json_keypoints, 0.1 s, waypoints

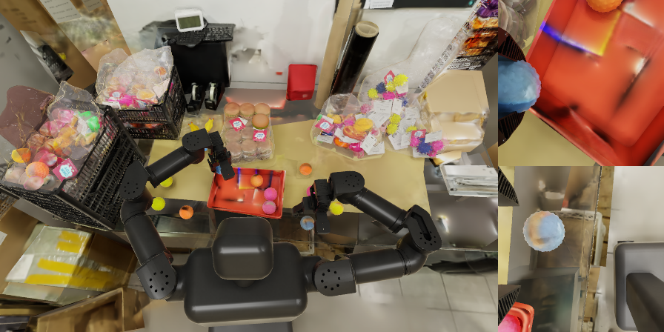R 261 -265 105, 0 6 -100, 2 100 6, 82. L 511 94 111, 11 4 -99, -35 94 0, 46. Camera -96 -15 1198, 49 -2 -87, -6 -100 -1
{"right": {"points": [260.9, -271.8, 224.9, 260.3, -315.6, 102.2, 262.1, -214.1, 108.1]}, "left": {"points": [497.6, 88.9, 229.8, 499.9, 125.0, 110.8, 522.7, 63.1, 110.7]}}

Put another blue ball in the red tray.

{"right": {"points": [255.3, -284.6, 218.0, 254.4, -328.8, 95.3, 256.6, -226.8, 101.1]}, "left": {"points": [491.8, 76.5, 229.9, 501.3, 92.5, 110.8, 509.2, 71.2, 110.7]}}
